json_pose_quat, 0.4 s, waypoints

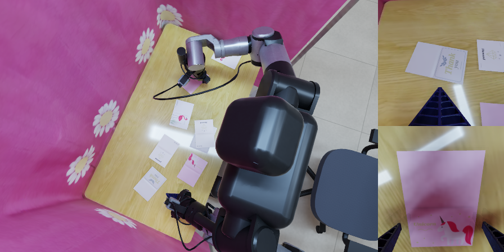R 314 -365 24, 1 0 -100, 92 -40 1, 103. L 241 230 98, 80 -10 -59, -12 -99 0, 0. Camera 185 85 1193, 6 -16 -99, -94 -33 -1
{"right": {"position": [0.314, -0.365, 0.024], "rotation": [0.002, 0.837, 0.548, 0.003], "gripper": 0.103}, "left": {"position": [0.241, 0.230, 0.098], "rotation": [0.029, 0.889, -0.053, 0.454], "gripper": 0.000}}

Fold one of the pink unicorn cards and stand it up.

{"right": {"position": [0.313, -0.365, 0.010], "rotation": [0.002, 0.837, 0.547, 0.002]}, "left": {"position": [0.241, 0.229, 0.098], "rotation": [0.030, 0.889, -0.053, 0.454]}}
